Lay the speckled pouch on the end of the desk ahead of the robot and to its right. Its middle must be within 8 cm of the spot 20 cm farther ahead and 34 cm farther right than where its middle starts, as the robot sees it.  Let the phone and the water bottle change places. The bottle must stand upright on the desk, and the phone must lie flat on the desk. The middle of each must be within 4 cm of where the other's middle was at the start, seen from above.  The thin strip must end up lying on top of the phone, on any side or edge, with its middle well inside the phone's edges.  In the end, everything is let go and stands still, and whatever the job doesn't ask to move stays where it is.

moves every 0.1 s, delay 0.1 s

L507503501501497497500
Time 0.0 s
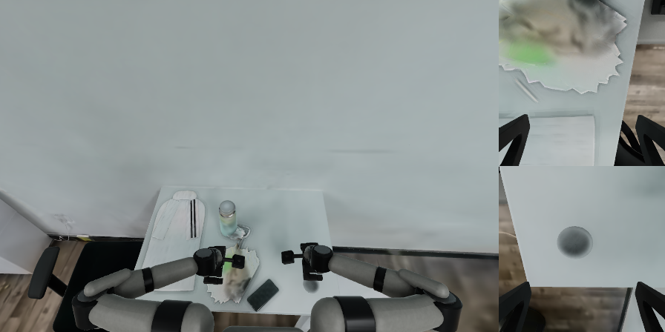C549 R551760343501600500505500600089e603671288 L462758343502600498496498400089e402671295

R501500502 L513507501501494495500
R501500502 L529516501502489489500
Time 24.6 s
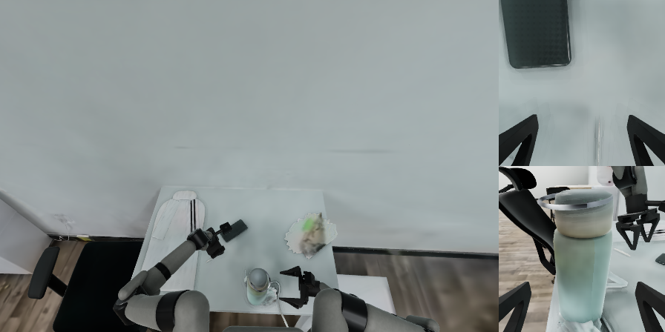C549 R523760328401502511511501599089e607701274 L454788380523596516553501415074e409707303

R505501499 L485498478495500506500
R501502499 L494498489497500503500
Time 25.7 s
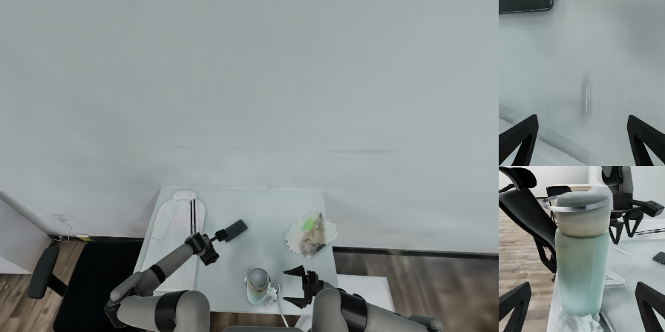C549 R525760328401503511511501599089e607699274 L448787372515598511553501415074e406703301

L502500499
hold
hold
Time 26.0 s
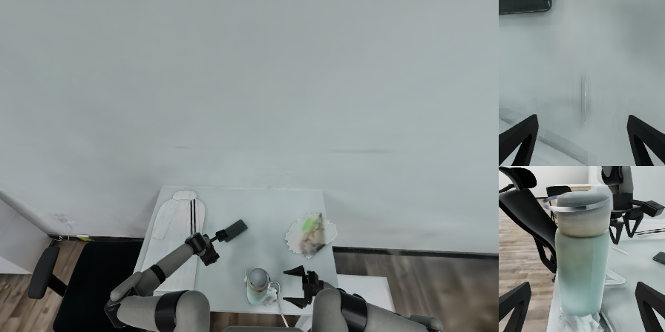C549 R525760328401503511511501599089e607699274 L449787372515598511553501415074e406703301

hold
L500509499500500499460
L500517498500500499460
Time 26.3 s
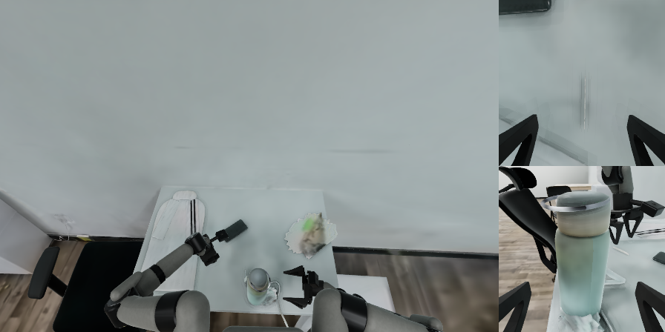C549 R525760328401503511511501599089e607699274 L449787372515598510553501415068e406703301

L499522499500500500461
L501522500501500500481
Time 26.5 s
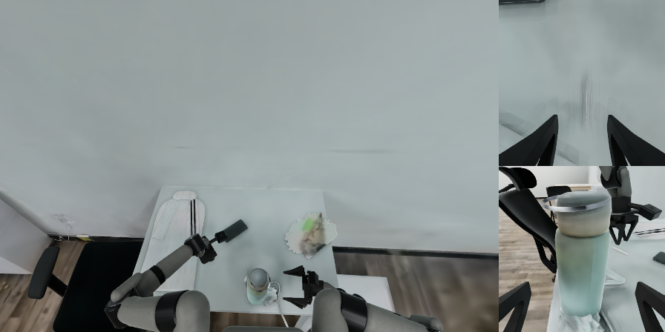C549 R525760328401503511511501599089e607699274 L448791371515598509554499416033e406704301

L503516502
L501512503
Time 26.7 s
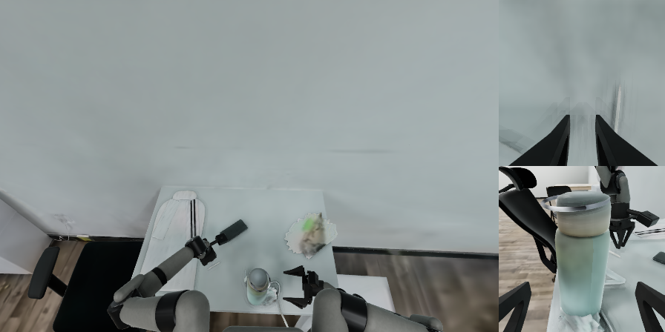C549 R525760328401503511511501599089e607699274 L448795370516598508554498416021e407706301

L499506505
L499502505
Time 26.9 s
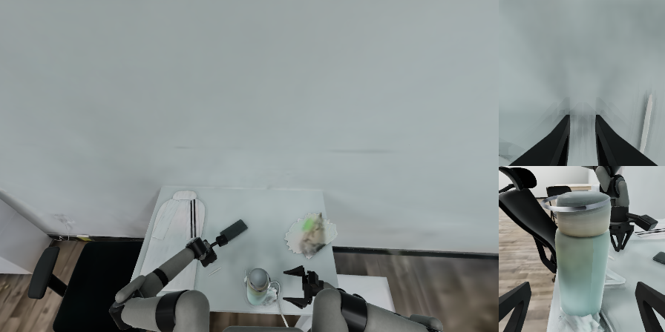C549 R525760328401503511511501599089e607699274 L448797370516598508554498416021e408707301

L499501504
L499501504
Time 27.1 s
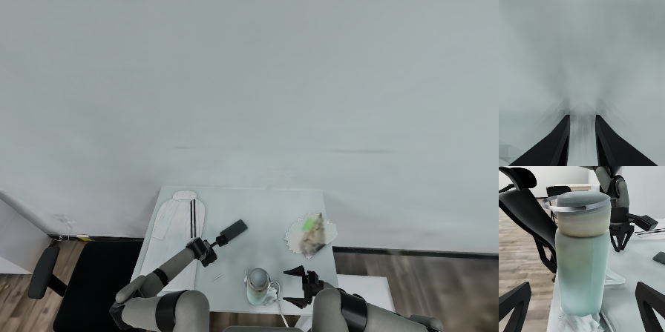C549 R525760328401503511511501599089e607699274 L448797370516598508554498416021e408708301

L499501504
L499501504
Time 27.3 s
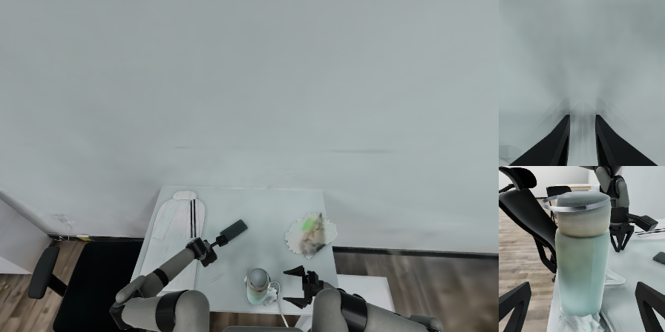C549 R525760328401503511511501599089e607699274 L448797370516598509554498416021e408708301

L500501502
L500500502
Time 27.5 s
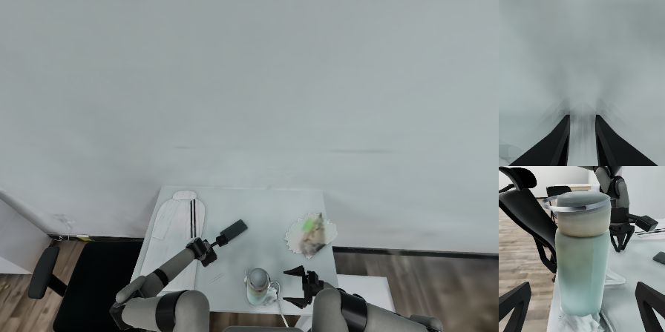C549 R525760328401503511511501599089e607699274 L448797371516598509554499416021e408708301

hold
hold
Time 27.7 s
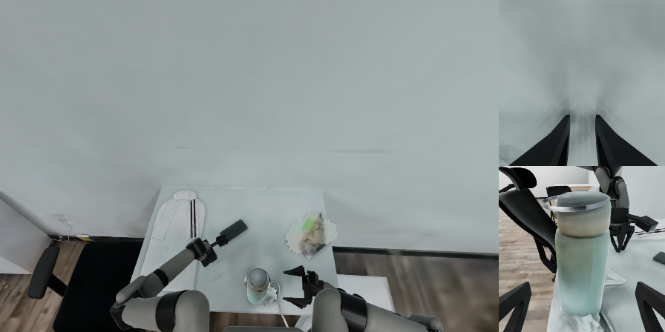C549 R525760328401503511511501599089e607699274 L448797371516598510554500416021e408708301

L500491500
L500482499
L507477487502500498500
